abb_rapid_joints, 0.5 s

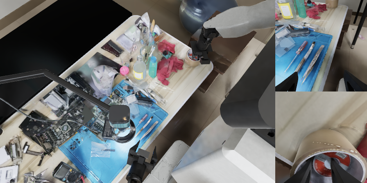R joints -41 -86 83 102 31 18 44, 372 -506 31, 4 4 -100, 70 71 6, 29. L joints -24 49 -32 -120 14 0 23, 262 41 76, 32 -88 -35, -94 -34 0, 68. Camera 186 186 941, 28 -32 -90, -75 -66 0
T_ROB_R: MoveAbsJ [-40.7,-85.6,82.6,101.5,30.7,18.0,44.1], vmax, fine, tool0;
T_ROB_R: g_MoveTo 28.5;
T_ROB_L: MoveAbsJ [-24.2,48.7,-32.4,-119.8,13.5,0.1,22.8], vmax, fine, tool0;
T_ROB_L: g_MoveTo 67.9;

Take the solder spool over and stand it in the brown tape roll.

T_ROB_R: MoveAbsJ [-42.2,-88.9,80.7,105.7,28.2,18.9,47.6], vmax, fine, tool0;
T_ROB_R: g_MoveTo 26.8;
T_ROB_L: g_MoveTo 69.8;
